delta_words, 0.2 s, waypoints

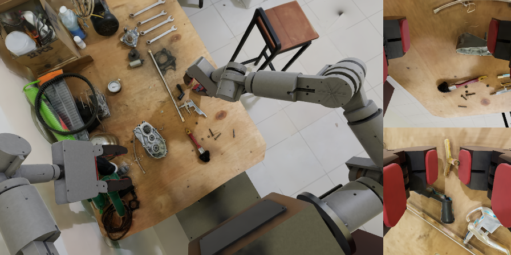R 10 1032 407, -29 93 24, 71 38 -59, 35. L -265 879 1, 33 94 5, -15 0 99, 106. Camera 1056, 1 98 18, 100 -1 0

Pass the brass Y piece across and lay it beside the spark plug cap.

R right 6 up 1 near 5 tipaway 0 close 2 L right 4 tipaway 0
